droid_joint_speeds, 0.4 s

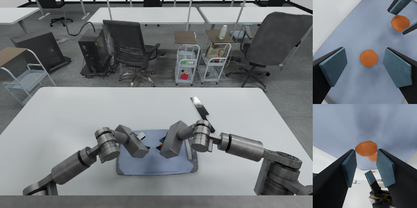R joints 140 -92 13 74 46 -58 4, 425 -22 61, 20 49 -85, -93 38 0, 33. L joints -104 -98 149 -94 -2 78 -10, 431 70 57, 33 -39 -86, -77 -64 -1, 61. Torso joints 18. Base. Camera 71 0 728, 69 0 -73, 0 -100 0

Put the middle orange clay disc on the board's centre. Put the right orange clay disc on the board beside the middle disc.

[0.02, -0.12, -0.04, -0.14, 0.00, 0.05, 0.01, 0.64, 0.01, 0.13, -0.07, -0.14, -0.08, 0.00, 0.07, 0.24, 0.000, 0.000, 0.000, 0.000]
